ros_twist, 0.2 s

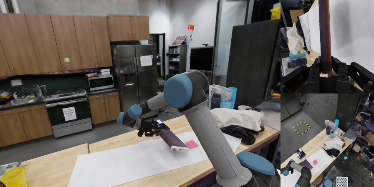R 276 453 126, 44 -74 -50, -26 43 -87, 19. Camera -549 255 677, 89 34 -30, 34 -94 -6

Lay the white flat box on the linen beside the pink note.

twist: {linear: {x: 0.001, y: 0.001, z: -0.053}, angular: {x: 0.00, y: 0.00, z: 0.00}}
gripper: {position: 0.000}
